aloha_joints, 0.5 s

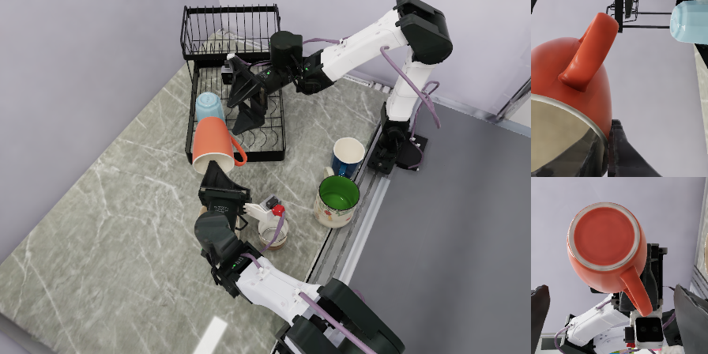R joints 22 91 50 38 -42 90, 334 -15 282, 42 91 -2, -2 -1 -100, 86. L joints -15 72 25 47 54 89, 309 105 250, 36 -93 1, -1 -1 -100, 7. Camera 32 390 862, 25 -44 -86, -88 -47 -1
[-0.254, 1.257, 0.437, 0.823, 0.938, 1.552, 0.08, 0.381, 1.581, 0.874, 0.669, -0.739, 1.576, 0.99]

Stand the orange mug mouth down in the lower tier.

[-0.253, 1.257, 0.438, 0.827, 0.934, 1.548, 0.00, 0.406, 1.586, 0.901, 0.630, -0.709, 1.568, 1.00]
